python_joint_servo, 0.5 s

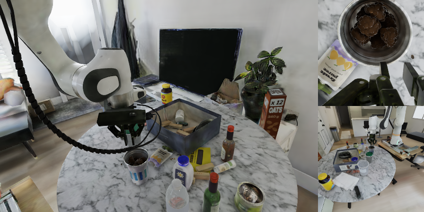R joints -44 4 45 -150 -6 156 -35, 437 15 167, 2 1 -100, -65 76 0, 24. Camera 136 -418 574, 66 59 -46, 64 -77 -7
arm.servo_j([-0.774, 0.071, 0.785, -2.624, -0.097, 2.730, -0.615])
arm.gripper.move(0.024)

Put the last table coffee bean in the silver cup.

arm.servo_j([-0.653, 0.130, 0.819, -2.608, -0.245, 2.718, -0.318])
